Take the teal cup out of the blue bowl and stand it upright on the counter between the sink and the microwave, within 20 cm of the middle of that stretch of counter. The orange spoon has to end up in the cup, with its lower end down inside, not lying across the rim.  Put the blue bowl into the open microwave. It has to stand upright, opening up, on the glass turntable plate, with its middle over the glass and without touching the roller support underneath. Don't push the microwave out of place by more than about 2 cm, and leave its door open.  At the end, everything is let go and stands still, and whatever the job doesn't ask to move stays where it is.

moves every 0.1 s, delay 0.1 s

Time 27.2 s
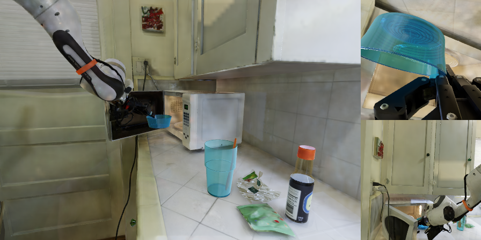C511 R468536477568552552431522569005e386440365

R542512561498498501495
R544515564498497501495
R545515565498497501495
R544515562498497501495
R543513560498497501495
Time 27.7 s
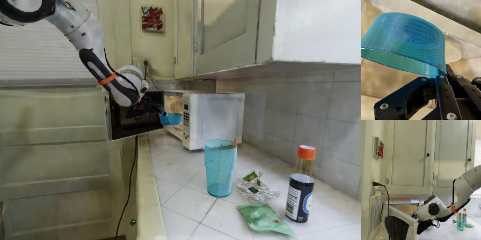C511 R481537495568552552430522568005e398450374

R540511556499497501495
R539510553
R538509548
R537509546
R534511542
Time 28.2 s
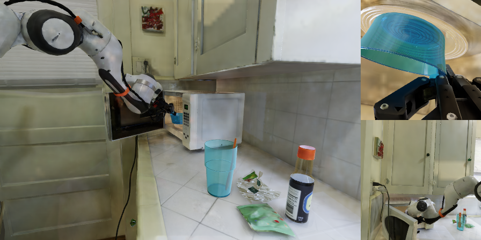C511 R494540514566553553429522567005e409467384

R532513539499498500495
R525517528
R520521518
R515520510
R511518506
